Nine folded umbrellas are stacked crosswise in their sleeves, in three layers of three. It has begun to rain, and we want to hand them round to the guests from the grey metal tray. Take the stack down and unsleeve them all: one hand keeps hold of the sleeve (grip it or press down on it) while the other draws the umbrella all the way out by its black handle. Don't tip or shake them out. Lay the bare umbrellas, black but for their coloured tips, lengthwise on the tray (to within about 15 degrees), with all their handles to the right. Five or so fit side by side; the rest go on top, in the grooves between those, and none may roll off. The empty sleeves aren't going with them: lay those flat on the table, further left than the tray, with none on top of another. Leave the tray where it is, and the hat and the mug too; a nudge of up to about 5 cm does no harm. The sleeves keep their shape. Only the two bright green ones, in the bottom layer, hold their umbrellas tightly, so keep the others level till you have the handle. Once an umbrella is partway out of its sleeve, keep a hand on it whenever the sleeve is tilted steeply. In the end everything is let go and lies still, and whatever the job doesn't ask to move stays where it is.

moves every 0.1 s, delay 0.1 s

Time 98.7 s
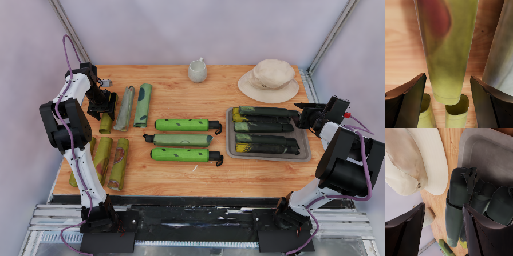C559 R606687383506560580495580441048 L402700389504599514600496497058

R455493483511492499500 L520476506509518500500
R443495483514490499500 L530488504510526500500
R431492479517489499520 L550492491510538499500
R428485479520489499520 L567490484511548499500
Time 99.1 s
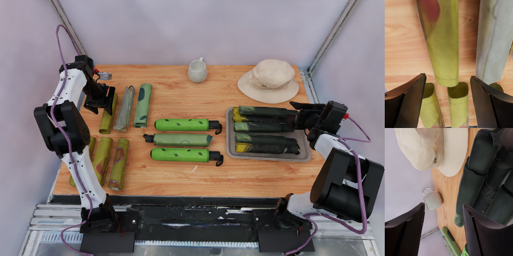C559 R591682379498548588500588452052 L407695386507598518598496480058

R435488481518490500518 L580488475512554497500
R444495483514492500500 L585485472513556496500
R466506487506496500500 L585489470512554495500
R480515490500499499500 L584494469510552494500
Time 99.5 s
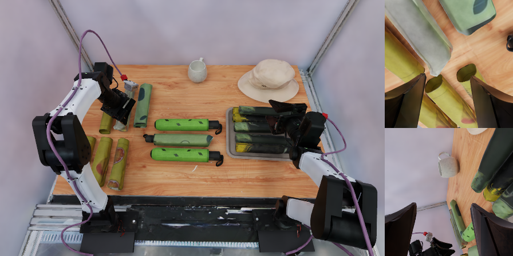C559 R569674374482528594504596472069 L431690372520596518575497434058

R495520494497502498500 L585502467508548494508
R501524496494503497500 L585506466506545493508
R503527496493503497500 L584510464504541493509
R504527496493503497500 L583511464503537493500
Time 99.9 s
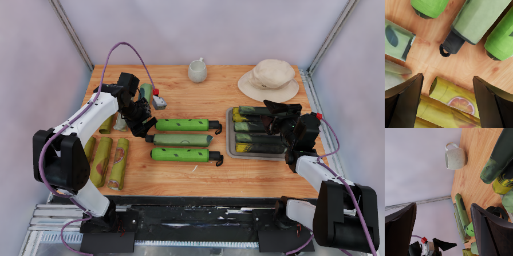C559 R567673373481525595504597475069 L455689358532594511537498407066

R504527496493503497500 L579514465502533494500
R504528496492503496500 L575517464500529495500
R504528496492503496500 L562516470500523496500
R503526496493503497500 L551515476499519496500
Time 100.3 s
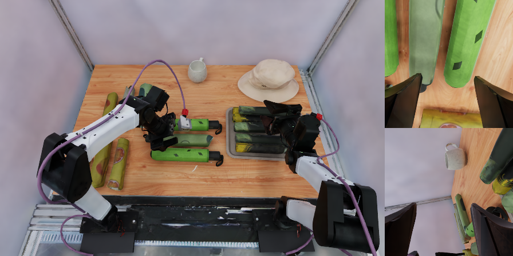C559 R567674373482525595504597475069 L477691344537593500505498400068

R502522497494502497500 L534514486499512498500
R501516498495501498500 L522514492498508499500
R501508500497500498500 L513515497497504500500
R500502501 L509515499497502500500
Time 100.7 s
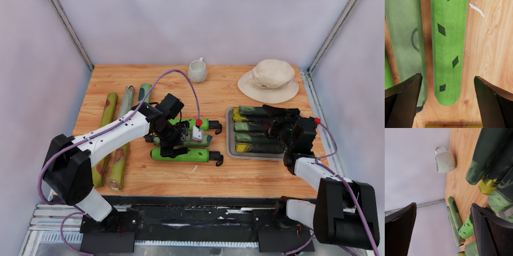C559 R568679372485531594505595469069 L483691340539592498496499400068

L508515500497502500500
R500498501 L508514500497502500500
R500496501 L507514500497502500500
R500496502 L507514500497502500500
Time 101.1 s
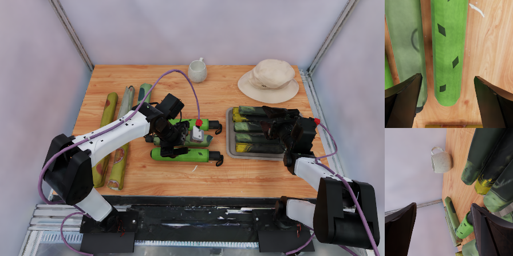C559 R568681372485533593506594468069 L483692340539592497496499400068

R500495502 L507512500497502500500
R500495502 L506507499
R500495502 L504502499
R500495502 L503498500
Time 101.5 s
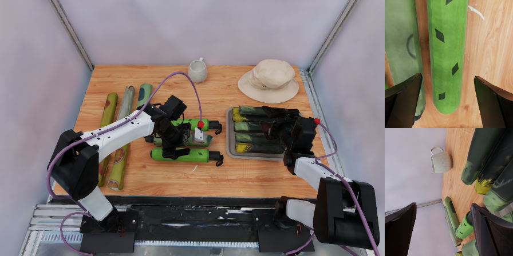C559 R568680372485532593506595468069 L485695340538592494494496400068

R499497501 L501498500
hold
hold
hold
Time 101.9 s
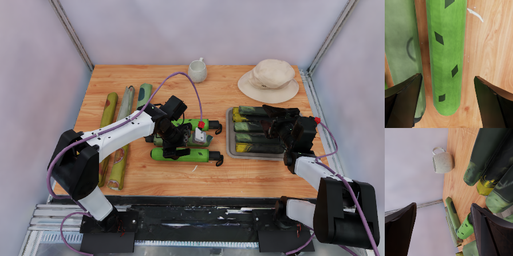C559 R568679372485532594506595469069 L485695340539592494494496400068

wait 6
L507508505503498499500
L514518510505496498500
L520532510505496498500
L521544507503496500500
L515548504500496502500
L511544502500496503500
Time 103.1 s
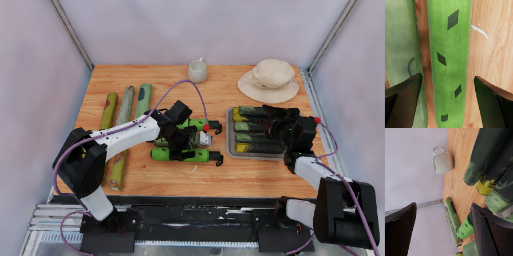C559 R568679372485532594506595469069 L492704340541591496493499400068

L506532502500496502500
L503523501500496502500
L499514501500497502500
L496509500499498502500
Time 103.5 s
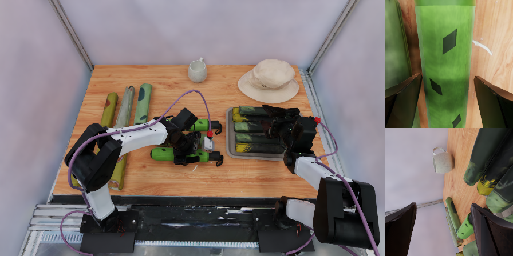C559 R568679372485532594506595469069 L494710340541591495493498400068

L494508499499498503500
L494508499499498503500
L494508499498498503460
L494508499499498503460
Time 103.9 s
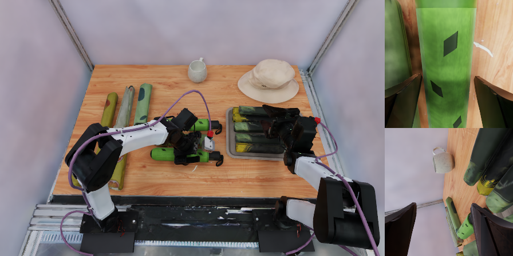C559 R568679372485532594506595469069 L494710340541591496493498400056

L494509499498498503466
L494508498498498503472
L494508498498498503472
L495508497498499503472
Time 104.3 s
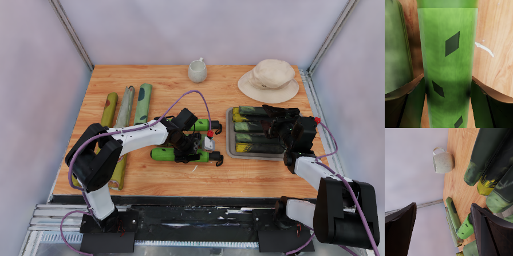C559 R568679372485532594506595469069 L494710340541591496493499400053

L490500492496499505490
L485491486493499507490
L484470484492497508490
L484449484492496508490
L495436494494493506490
L510428509498490503490
R499500500500504500500 L531430527502486497490
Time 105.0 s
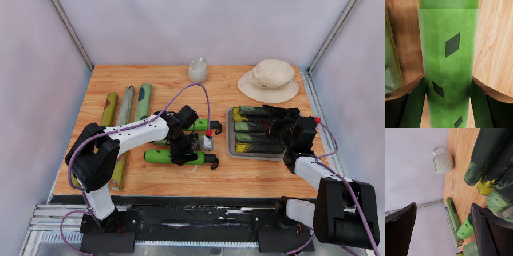C559 R568679372485532594506595469069 L490701337531594488500487401053

R498500500500507501500 L543441535502483495490
R483500496501507500500 L546458536499483495490
R472500492501508500500 L545467534497483496490
R463499488502506500500 L537468528499487496490
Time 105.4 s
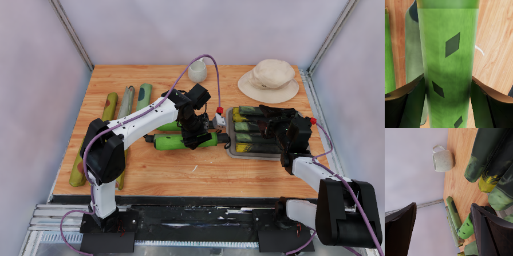C559 R560680371484532593505595468069 L504690349535594493514487402053

R463497489502505500500 L532466523502490495490
R479498492501505500500 L522466514504494494490
R490500495501504500500 L515469509504497494490
R503500499501504500500 L510473505504499494490
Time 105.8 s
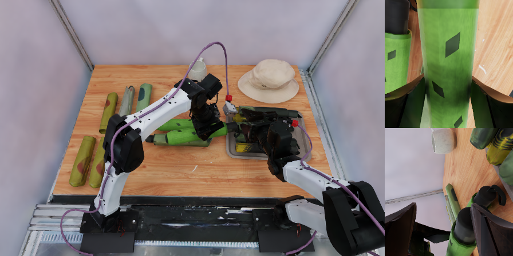C559 R546679368480531593506595470069 L512688355536593495522486403053

R507500500500504500500 L508475504504500495490
R508500500500504500500 L508476504505500495490
R507501500500504500500 L508475505505500494490
R507501500500504499500 L509474505506500494490
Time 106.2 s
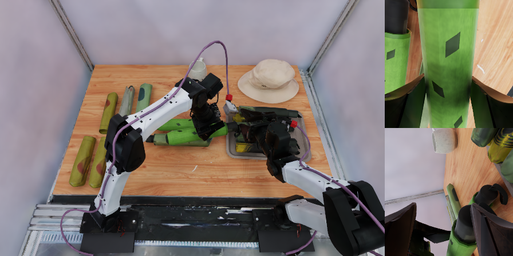C559 R546679368481530593506595470069 L511688355535593494523485404053

R507501500500504499500 L509474505506500494490
R506501500500503499500 L508476505506500494490
R505501499 L506479504505501495490
R503502499 L503484502503501496490
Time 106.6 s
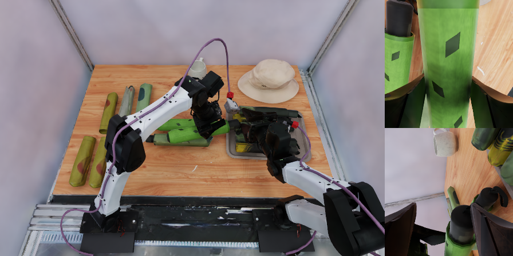C559 R548679368484530594505595471069 L513685356537593496523487404053

R501502499 L502485502503500496490
R500503499 L502487501503500497490
R500503499 L501490500502500498490
R500503499 L501493500
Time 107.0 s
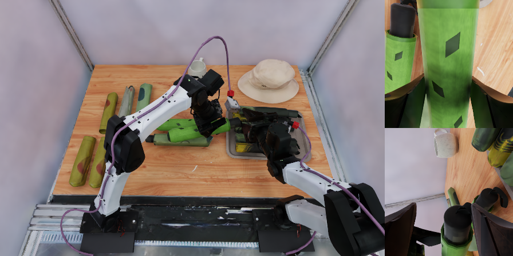C559 R548679368484530594505595471069 L513682356539592498522489403053

R499502499 L501498500
R499502500
L501502500
L501502500
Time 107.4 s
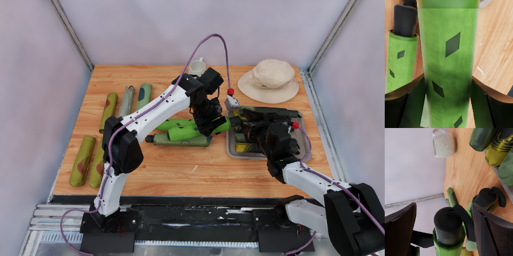C559 R548679368484531594505595470069 L514681356540592499522489403053

L501502500
L501502501
L501502501
L501502501
L500502501
L500503501
L500503501
R493497503502501501494 L500503500
R487494506504503503494 L500503500
R479496505504502503488 L500503500
R473496504504502503492 L500502500
R478496501502502502494 L500502500
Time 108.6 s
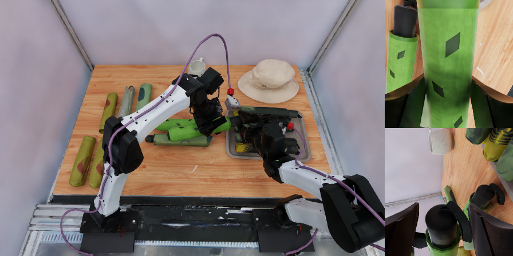C559 R542683368483532593507595469058 L514681356540592499522489403053

R483497500501502502500 L500502500
R492491502502502502500 L500502500
R495490503503500501500 L500502500
R497490503503500501460 L500502500
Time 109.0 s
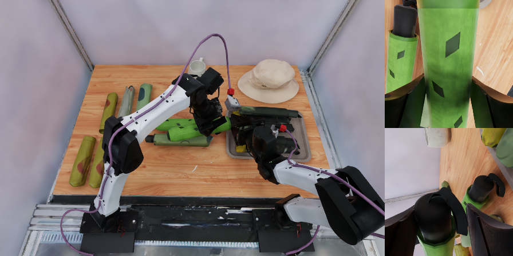C559 R538683367482532593507595469052 L514681356540592499522489403053

R497490503503500501460 L500502500
R498493503501500500463 L500502501
R498495502501500500469 L501502501
R498495502501500500469 L501502501
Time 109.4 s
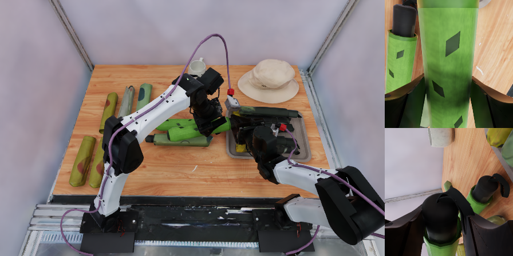C559 R538682367482531593506595470041 L514681356540592499522489403053

R498496502501500500469 L501502501
R499495501501497499490 L499500503502501498490
R500495500501495499490 L498498505503503496490
R507494502502494499490 L489498503503503496490
R512491503503492500490 L481496498503503496490
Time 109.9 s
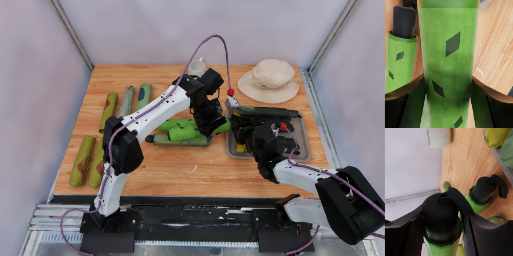C559 R539684367482533593508594468041 L515683356541591499522489403053

R522488508505492501490 L465492491503503497490
R532486512506494501490 L450489486501503499490
R545487517506498501490 L435489482500502503490
R560491522505505499490 L422493477497501508490
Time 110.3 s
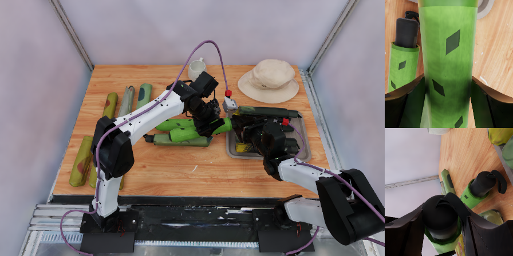C559 R540680367462529588509596473041 L514681357555583503515494401053

R574499526502512497490 L409500470494499513490
R580506528500516495490 L400507465491497518490
R583509528499518494490 L396513462489496522490
R580509527499518494490 L398516461488496523490
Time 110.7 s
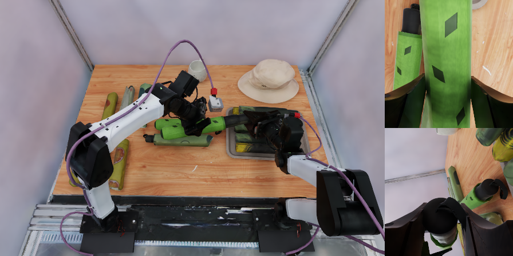C559 R553680371462529588505596471041 L502677355559581505515496401053

R575505526501518493490 L405518461488496522490
R569501525503517492490 L412519461487496521490
R561495523505517491490 L422519463487496521490
R551490521506515492490 L436518467487496519490
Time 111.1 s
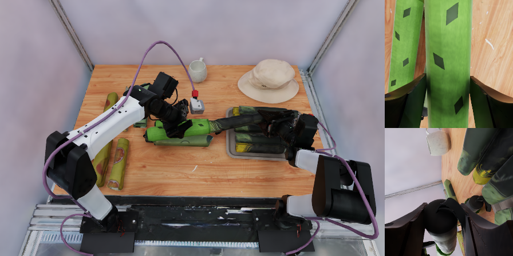C559 R571685375474535590506594465041 L483678351551586506520494402053

R527485514507508496490 L462516473490500514490
R508482509507502500490 L477516478492501510490
R501482507507500502490 L482515480492502509490
R500480506507499503490 L483514482493502508490
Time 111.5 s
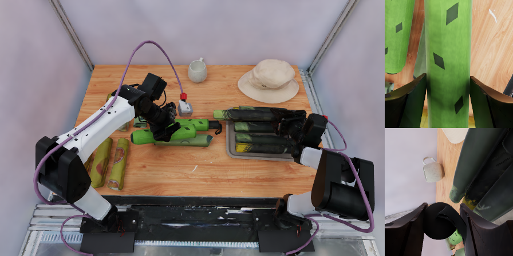C559 R579687377484537591508593464041 L477678349546588504523493403053

R500480506508499503490 L484513483493502508490
R500480506508499503490 L485512484493501507490
R499480506508499503490 L487511484494501506490
R498480506507498502490 L490508488495501505490
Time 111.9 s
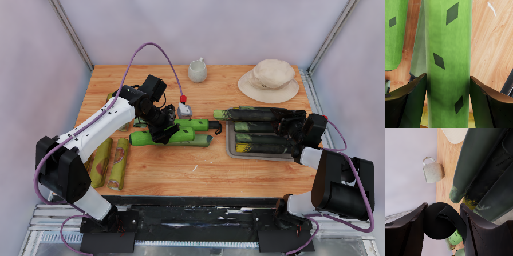C559 R579686377484536592508593465041 L475680347543590501522490403053

R498483505506498502490 L495504493497501503490
R498488503504498501490 L498500498
R499494500
L502498502
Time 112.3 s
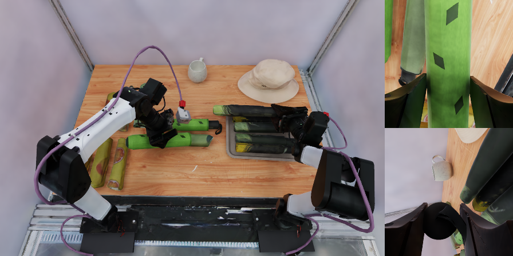C559 R578681379482531593507595470041 L473682344540592497521488403053

L502498502
R501502499 L502498502
R501502499 L502498502
R502502499 L502498502
R501502499 L502498502
R501502499 L501498502
R501502499 L501498502
R501502499 L502498502
L502498502
R502505496498497501490 L507498503504503495490
R503509493496493502490 L511499505508506490490
R516511492495491504490 L513505496511512484490
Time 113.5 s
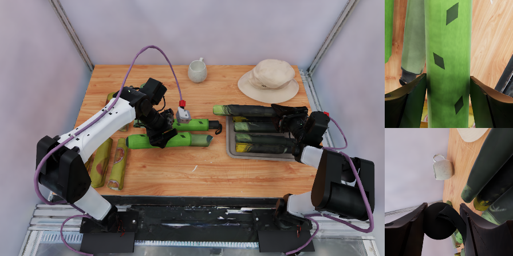C559 R579682378481531593506595470041 L473681346541591499521490403053

R525512492495489506490 L514513484512517480490
R540516497495490507490 L510526473511520478490
R548520500495491508490 L508534471510520478490
R541526502495492507490 L504534477506516483490
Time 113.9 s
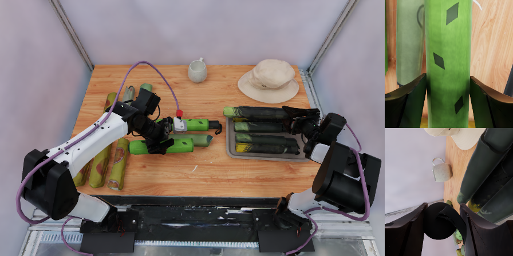C559 R594684378479532592502594467041 L474687337555583500505496400053

R530530502496493507490 L503530482503511488490
R511526500496493506490 L504517492502507492490
R498520498496493505490 L503510494500504495490
R491509497498493504490 L502505496500502496490
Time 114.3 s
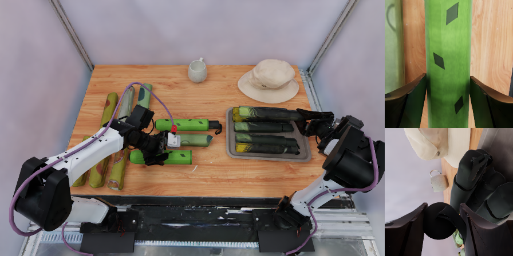C559 R605692378479535591498593464041 L473694333560580496497497400053

R490504498499493503490 L502504496499502496490
R490505497499494504490 L501504496499501496490
R490506497498494504490 L501505495498501497490
R490506497498494504490 L501505494498501497490
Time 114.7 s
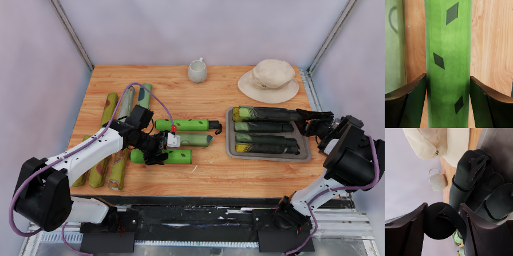C559 R605691379478534591499593465041 L473694333561579497497499400053

R490506497498494504490 L501506494498502497490
R491506497498495504490 L501505494498501498490
R494507497498497503490 L501503497
R496505497498498502490
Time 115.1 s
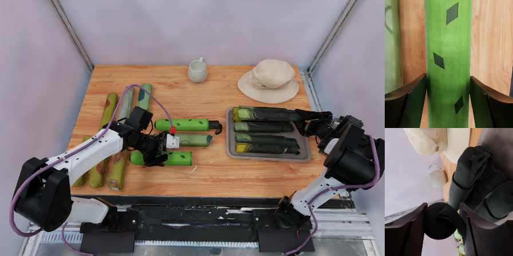C559 R604692378474534590499593465041 L473695332562578495496497400053

R497503498
R499502499
hold
hold
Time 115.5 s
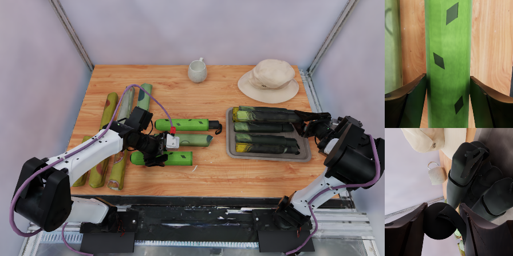C559 R603692378472535590498593463041 L473695332563577495496497400053

hold
R500509501496501500490 L501506505502500499490
R500518503493502499490 L503511510505501498490
R501528505489502499490 L503523510505501498490
R501536508486502499490 L503533510504501499490
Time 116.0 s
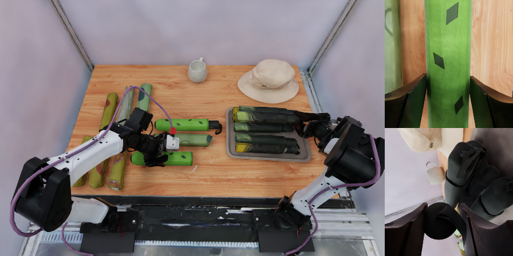C559 R602695378471538588498592460041 L474697333564577497496500400053

R503532508488502498490 L501534505500500500490
R504525507491502498490 L500530502498500501490
R504511504496502498514 L499515501499499501516
R504502502499502498508 L499505501499499501516
